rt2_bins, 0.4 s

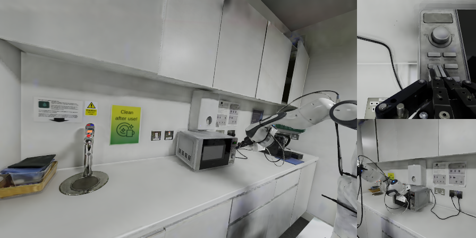R 637 -102 168, 71 -2 -70, 3 100 0, 0. Camera -21 912 461, 85 -51 -9, -50 -86 11

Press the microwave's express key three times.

0 132 128 129 128 128 128 254
